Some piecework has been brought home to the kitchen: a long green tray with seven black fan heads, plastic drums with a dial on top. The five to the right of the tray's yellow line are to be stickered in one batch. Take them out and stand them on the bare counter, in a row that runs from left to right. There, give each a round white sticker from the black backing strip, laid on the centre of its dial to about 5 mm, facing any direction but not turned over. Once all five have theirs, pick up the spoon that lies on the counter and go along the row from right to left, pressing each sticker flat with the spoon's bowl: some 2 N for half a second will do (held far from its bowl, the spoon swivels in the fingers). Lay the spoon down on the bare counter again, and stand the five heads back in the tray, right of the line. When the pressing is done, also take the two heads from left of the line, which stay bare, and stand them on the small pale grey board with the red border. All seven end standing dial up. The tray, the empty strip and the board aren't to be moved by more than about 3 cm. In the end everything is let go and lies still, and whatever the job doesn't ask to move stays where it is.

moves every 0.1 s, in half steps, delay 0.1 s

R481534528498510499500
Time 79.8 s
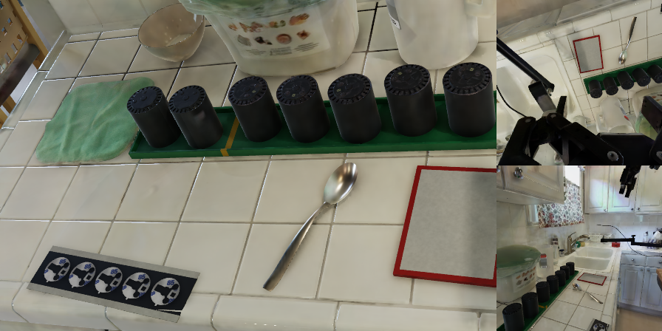C545 R504558341508597523414495551088e441504220

R462568556498520499500
R445598584498528496500
R437616598498532496500
R438620603498534496500
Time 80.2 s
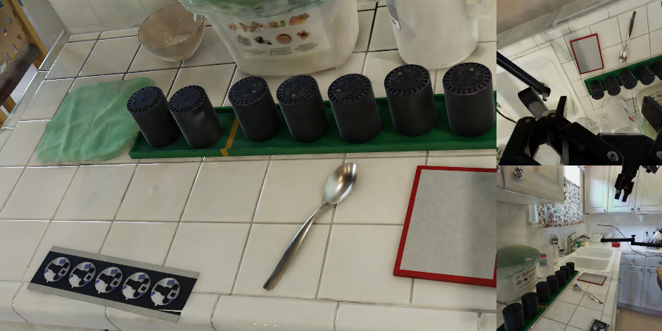C545 R498566348512597522419497558088e440502224

R442618604500534497500
R444614606501534498500
R448612606501534498500
R451610609501536498500
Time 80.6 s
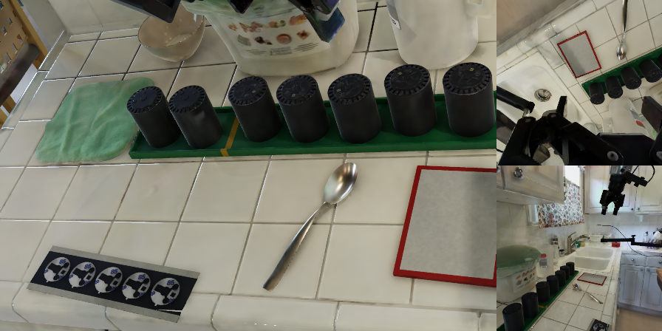C545 R488584362518597519429500570088e442497237

R454610611501536498500
R457608618501536496500
R456606623501534496500
R454606628502534497500
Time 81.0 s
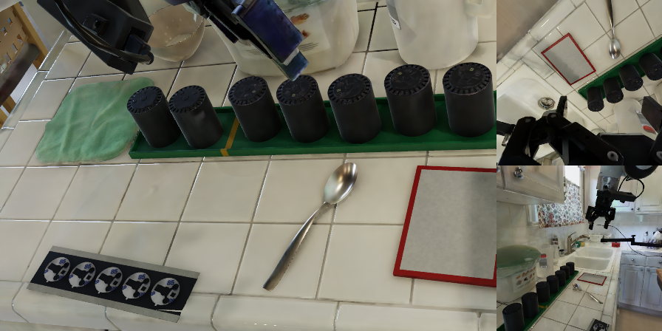C545 R479600375524596516442501582088e445493257

R451608634503534500500
R451608639504534501500
R451610642504534501500
R450612643504536501500
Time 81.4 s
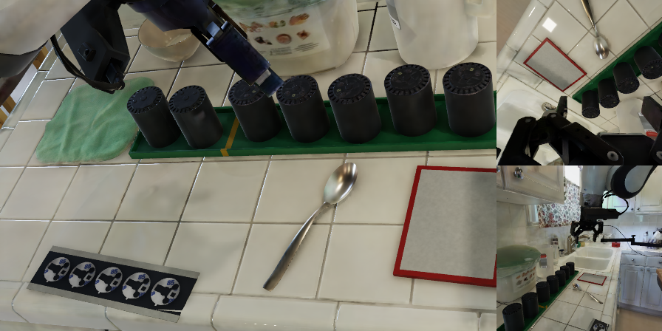C545 R472615391530594513456502590088e454494280

R451612642503536500500
R448612642502528501500
R449612640500518500500
R457612641498510499500
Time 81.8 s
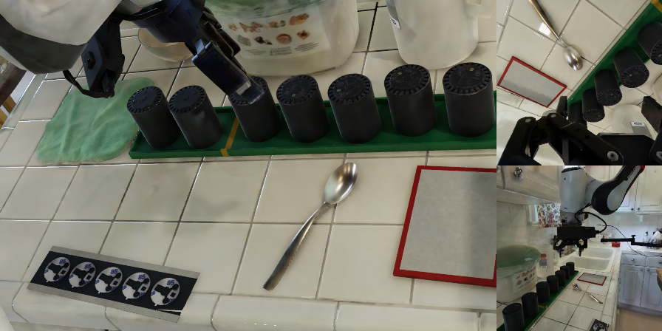C545 R464631408532594511469500595088e465504304

R458610642498506499500
R465600633
R470590624
R480568601501504496500
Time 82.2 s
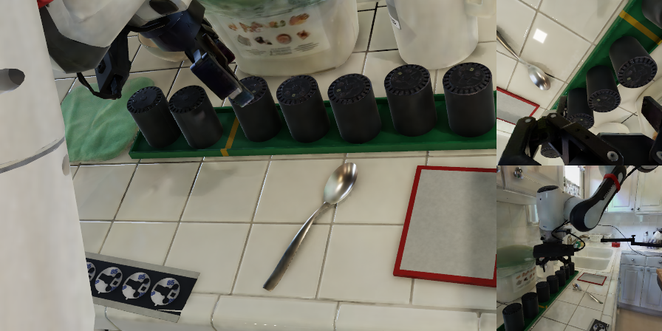C545 R456646425531595509471500596088e467519322

R486550583501504496500
R496528558502504494500
R502510540502504494500
R506500525502504494500
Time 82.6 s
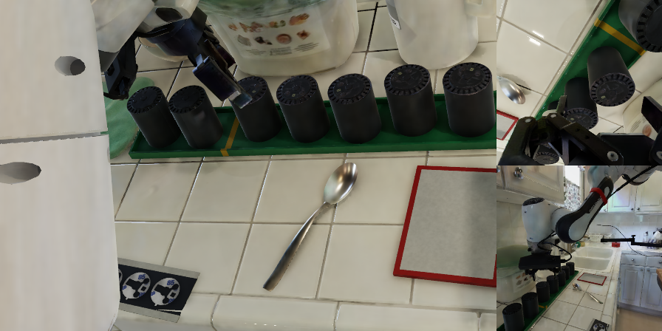C545 R453655435530595509471500596088e466530331

R507494518501502496500
R507494513
R507496511
R505498509
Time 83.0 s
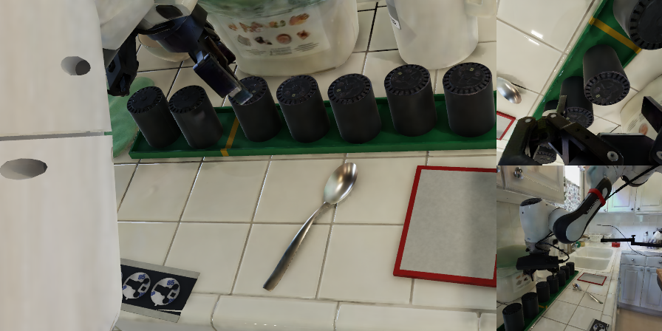C545 R453654436531595509472500596088e466531332

R502500507
R502502504
hold
hold
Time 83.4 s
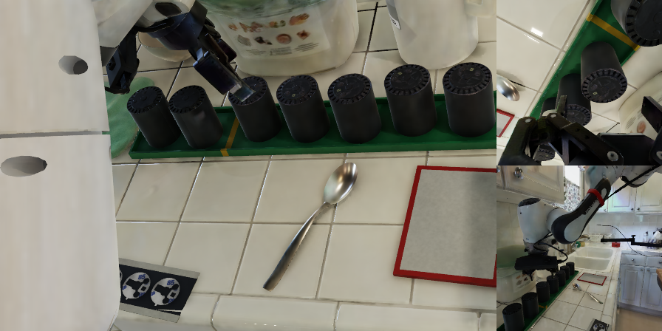C545 R454654437532594509472500596088e465532332

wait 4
R499506504
R500514510
R500544510
R499572507
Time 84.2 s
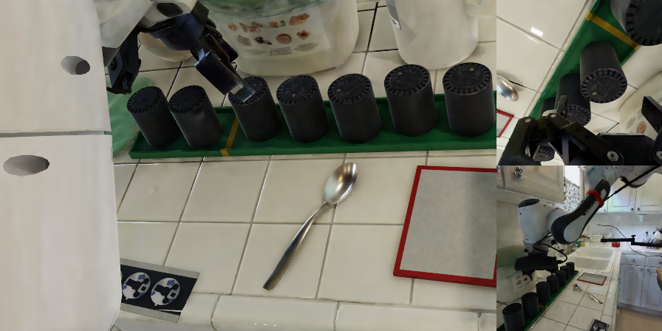C545 R454655437533594509472500596088e465534333

R498580506
R494566508
R493544512
R493522515
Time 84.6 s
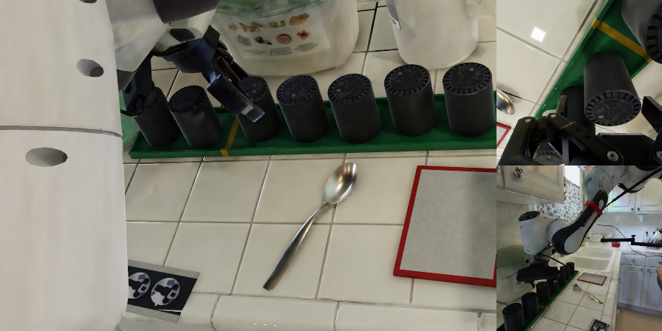C545 R455666436534594507473503596088e464539336

R493508515
R495502514
R494502511
R495502509504498501460
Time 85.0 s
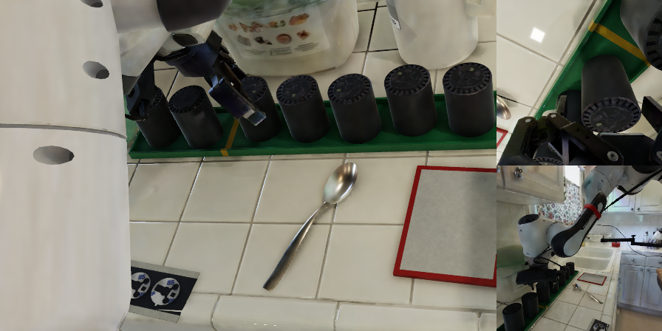C545 R454666437533594508473502596088e464540337

R496502505504500501460
R498500503503500500460
R497500500502500501460
R498498499500500500460
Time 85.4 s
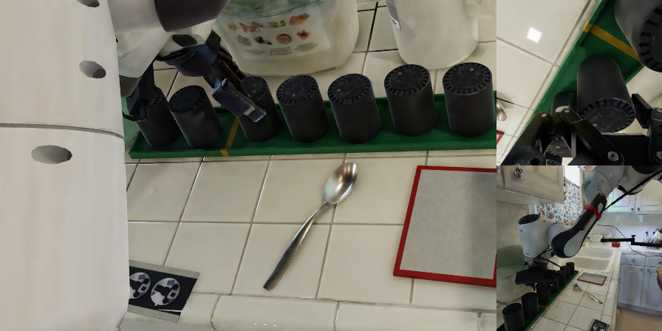C545 R454667438533594509472500596064e464541337

R500496497500500500460
R500458497500500500460
R500418497500500500460
R489410471
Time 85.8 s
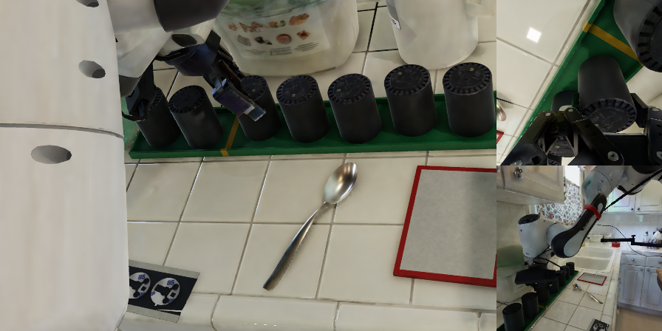C545 R454666439533594510472500596061e463540336

R478412437
R468428401
R475452405493500499490
R461466407494500501490
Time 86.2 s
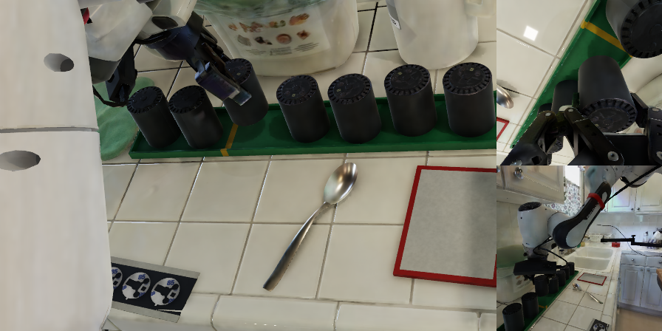C545 R451656436534593512472498596061e462533333

R446476413
R429482415
R443482430
R436480443
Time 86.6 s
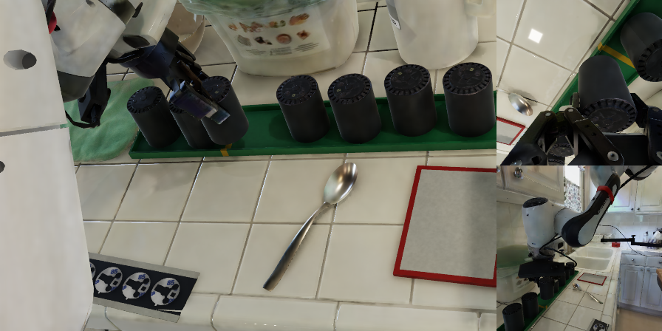C545 R443655428534594511471499596061e460527329

R430480450
R418480452
R436482458
R434480461494504501490
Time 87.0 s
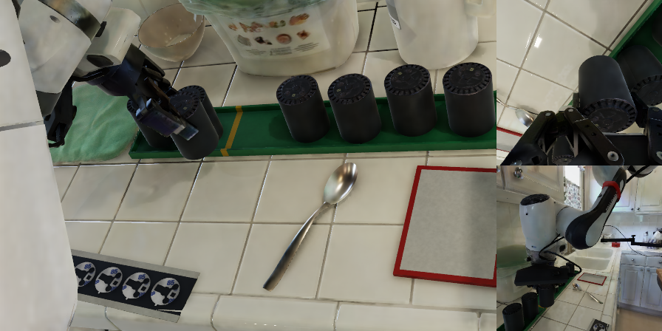C545 R432655424533594512471498596061e455526329

R433480466493504499490
R422480470494504498490
R437480477494504498490
R429484483496502499490
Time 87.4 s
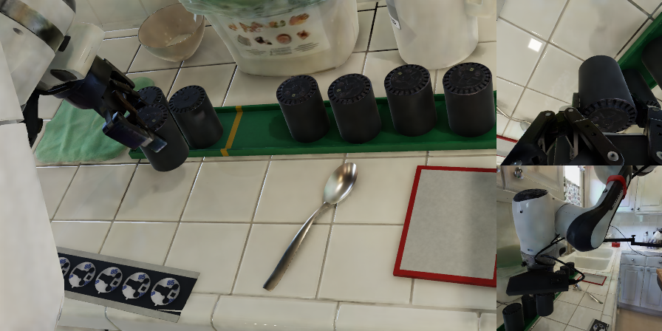C545 R421654421532594512471498596061e451526328

R425488490494504501490
R414492494493504499490
R432496493493504499490
R427498496493504499490
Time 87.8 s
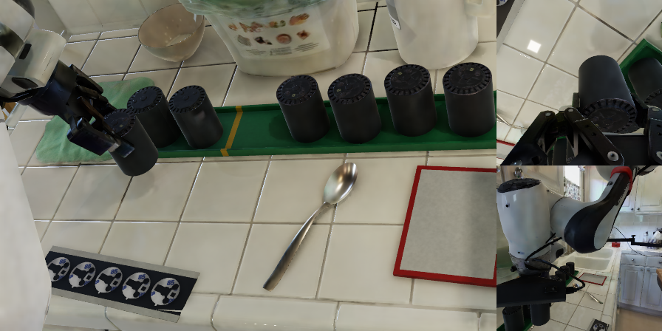C545 R409653421533594513471497596061e445527329

R422500500493504499490
R414498504493504499490
R430498502494504501490
R426500504493504502490
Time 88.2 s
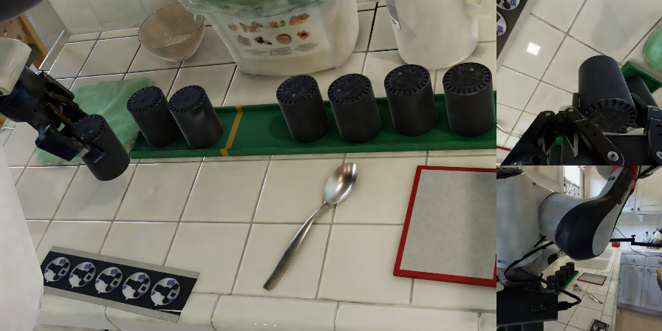C545 R398653422533593513471497596061e439532330

R424502504492504501490
R415502508492504501490
R431502504493504499490
R429506506493504499490
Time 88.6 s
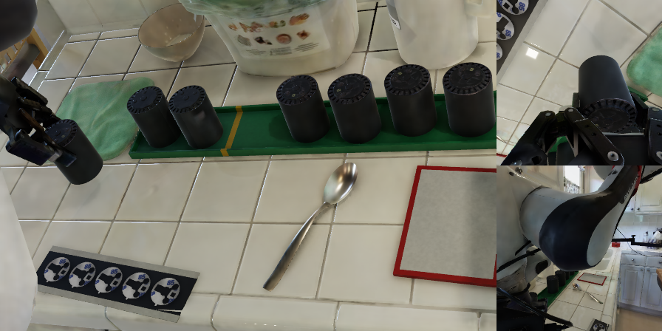C545 R386653423533594513471497596061e433538331

R430510509493504499490
R448508508492504501490
R468526505492504501490
R489538501493504499490
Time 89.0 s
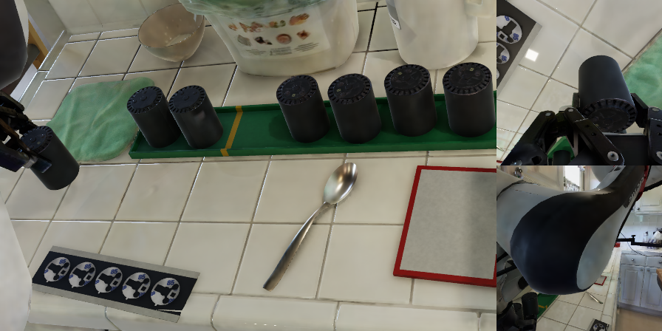C545 R376655424533594513471497596061e427545332

R500538500493502499490
R504536498493502499490
R501530498
R497522500
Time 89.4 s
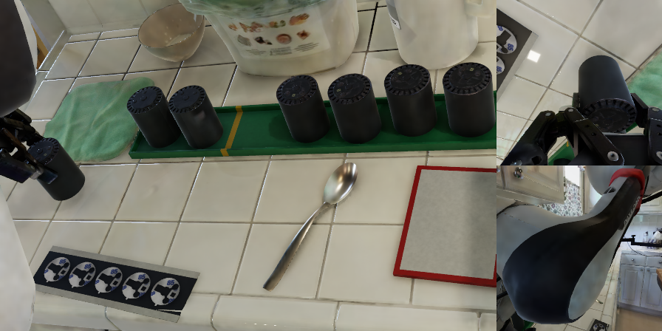C545 R376662424534593511472499596061e425550333

R496516499
R494514501
R494512501
R496514502
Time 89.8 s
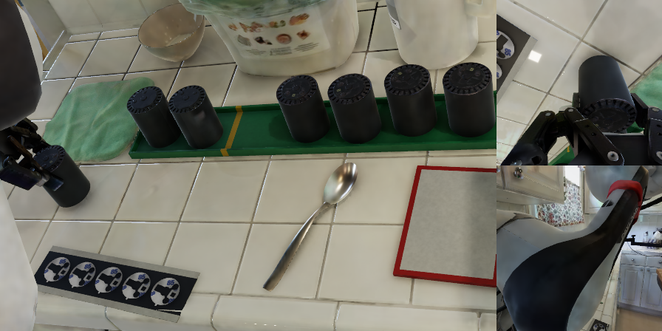C545 R376665424534593511472499596061e425553334

R496512502
R497510500
R497504500
hold
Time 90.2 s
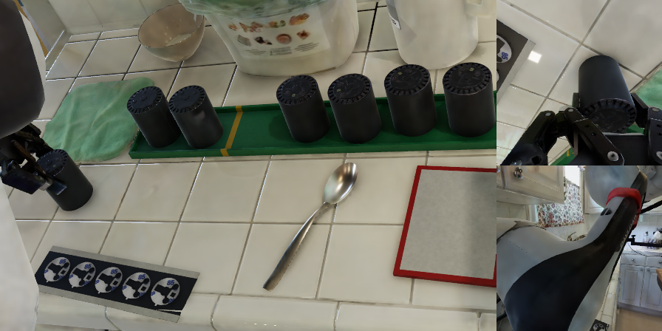C545 R376667424534593511472499596061e424554334

hold
hold
R497498500498500503528
R498498499498500503528
R498450499499498502528
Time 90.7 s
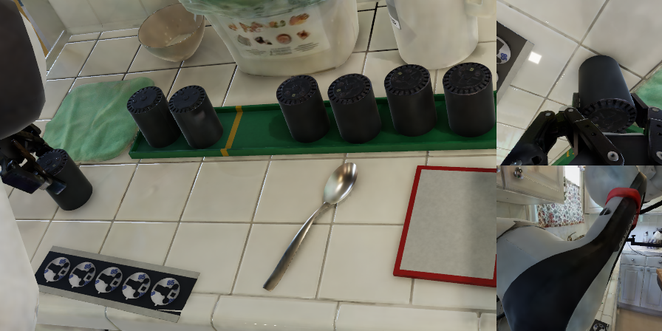C545 R376667424533594510473499596064e424554334

R500404497497498500520
R538400499497498500512
R579410496
R626442491
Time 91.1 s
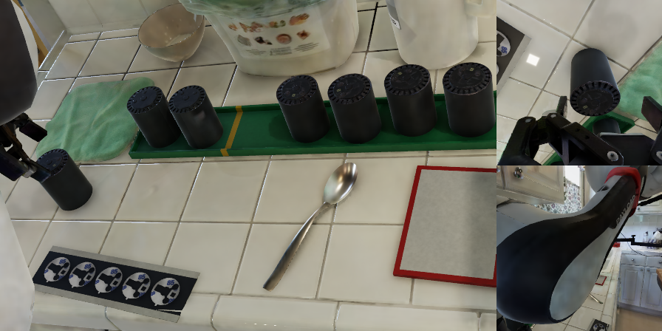C545 R375659427531594511472498596088e426550333

R657472483495500496500
R667490480
R665494476
R659490471
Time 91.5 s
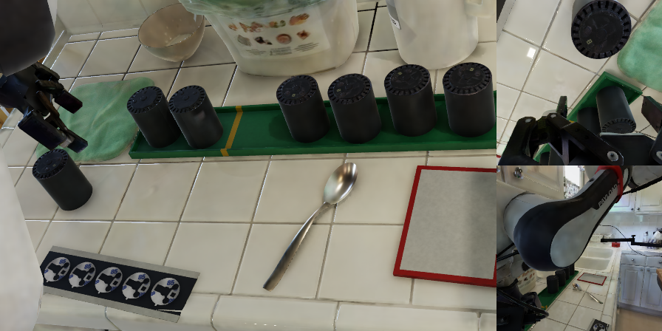C545 R395655431532594511473498596088e435541334

R654486470
R650484470
R649484471
R649486471
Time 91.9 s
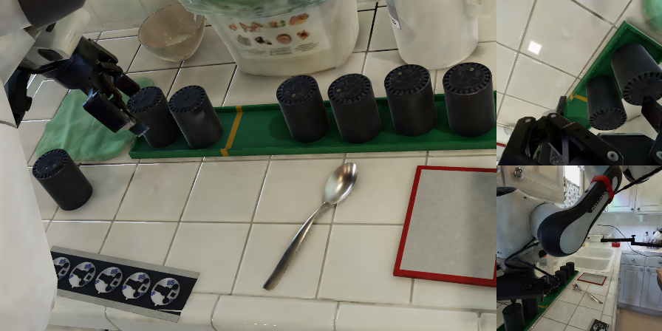C545 R418655433532594510474499596088e445535333

R646486472497496498500
R646488472497494498500
R642488473
R641490475
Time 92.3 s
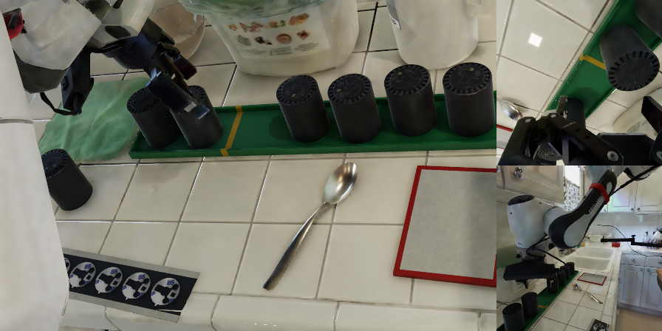C545 R441654434533594510474499596088e453531332

R641490475
R638496475
R637500477
R591500474
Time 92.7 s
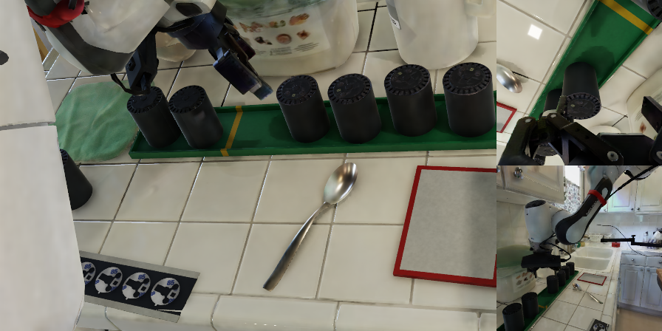C545 R464654436533594510473499596088e461529331

R545498472
R508498471
R489496471
R491496473
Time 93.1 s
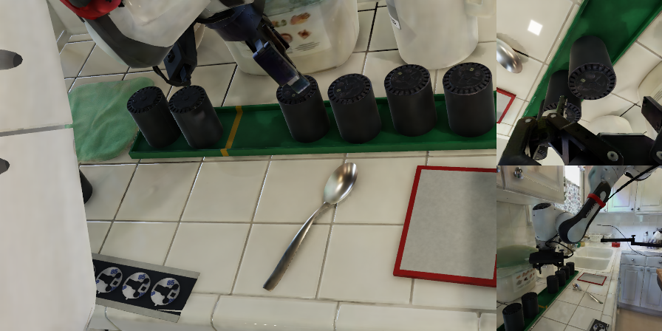C545 R473655435533594510472499596088e465528330

R496496476
R501496486
R503498492
R506502499
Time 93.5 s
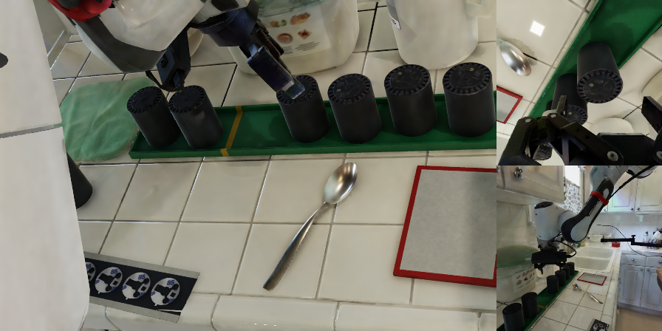C545 R471654432533594510471500596088e464526329

R506504502
R505504504
R502504504
R499504504
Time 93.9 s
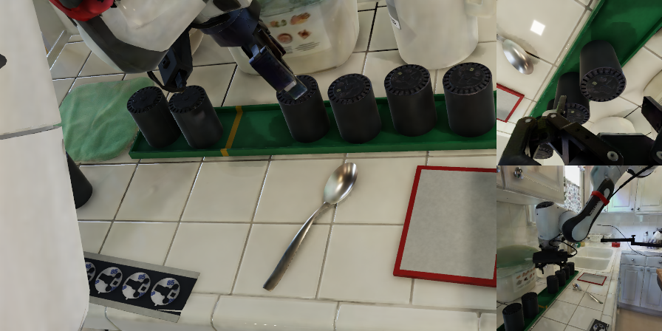C545 R472654432533594510471500596088e465526328

R496504505
R496504505
R499504504
R499504504
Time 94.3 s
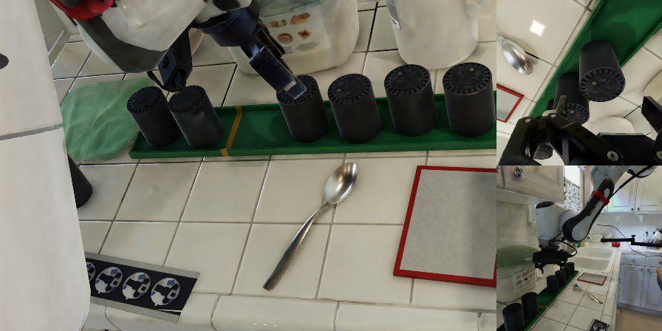C545 R472654432533594510471500596088e465526328

R502504504
R502534504
R502564504
R501586506
R504576508
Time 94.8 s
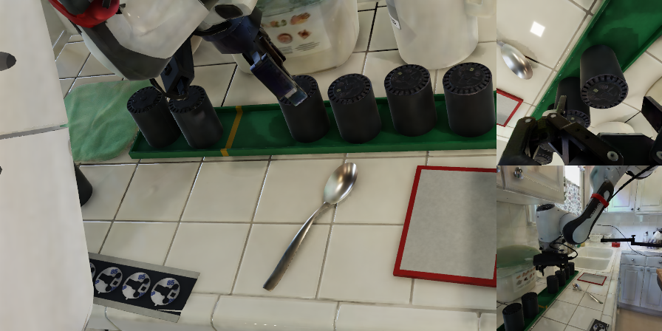C545 R471658431532594509471501596088e465527329

R506554512
R507526518
R505506519504502495500
R504496518504502495500
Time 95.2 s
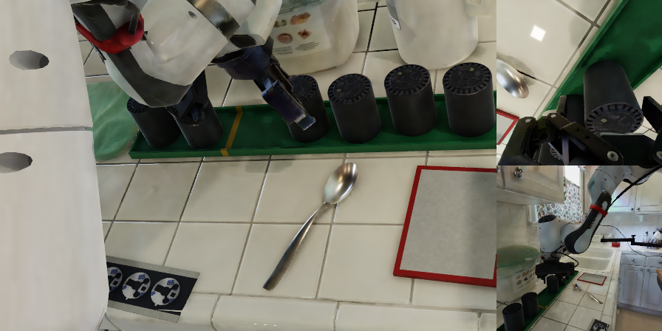C545 R471667430531595509471501596088e466533332

R505494514504502495500
R504496511504502495460
R504496511504502495460
R504496508502502497460
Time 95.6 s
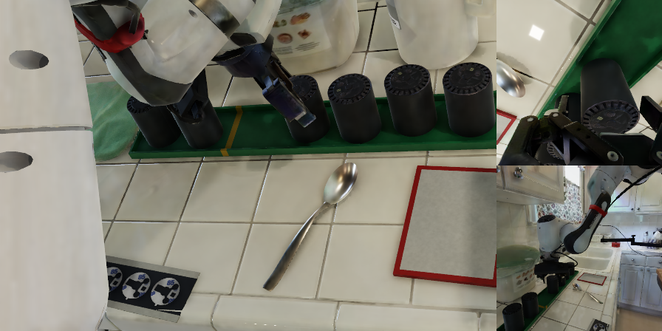C545 R472667431532594510471500596080e466533333

R501496506501500498460
R500496503500500500460
R502498501500500500460
R503458500500500500460
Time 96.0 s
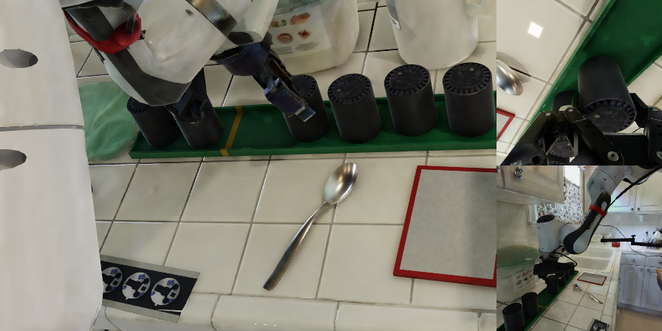C545 R472666432533594510471500596061e464533333

R502420501500500500460
R474414488
R445418470
R419436448493500502490
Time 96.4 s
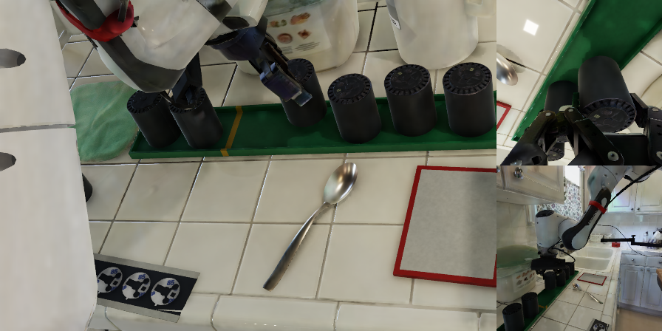C545 R471660435533593513471497596061e463530331

R429458442492500501490
R427472438492502501490
R425480440492504501490
R417484438493504502490
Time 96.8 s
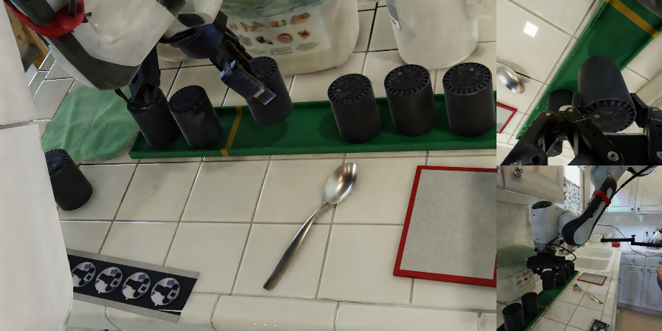C545 R459655432533593513470497595061e459526329

R432484445493504502490
R430482446493504502490
R428482446493504499490
R419482448493502499490
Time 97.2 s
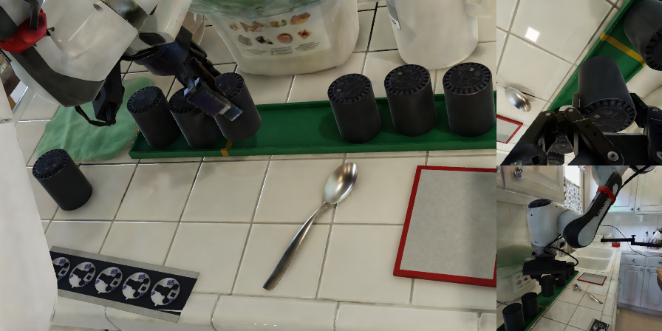C545 R448655429533594513470497595061e454525328

R434482451494502501490
R430482453494502501490
R427482454494504501490
R420482453493504499490
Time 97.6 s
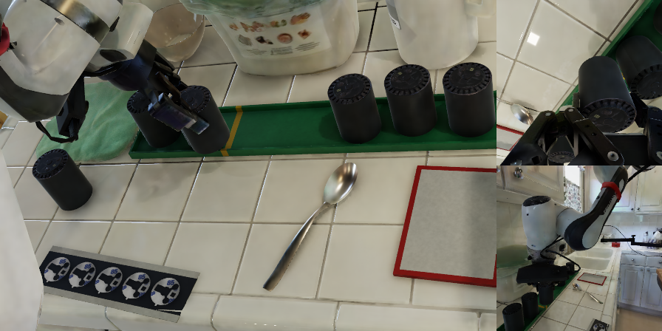C545 R436655426533594513470497595061e449524327

R433482459493504499490
R430480463493504499490
R426480471494504501490
R417482473494504501490
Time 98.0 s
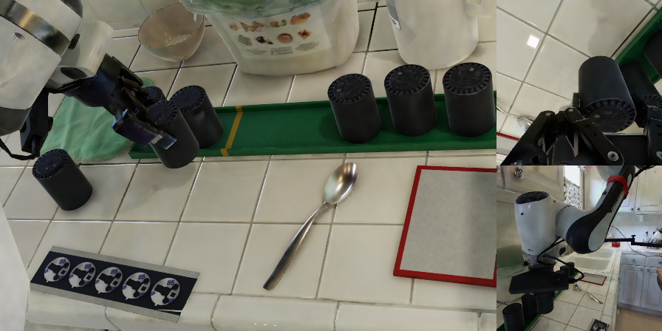C545 R424655422533593513470497595061e445524326

R432484477494502501490
R426490481494502501490
R422498483492504501490
R413502485492504501490
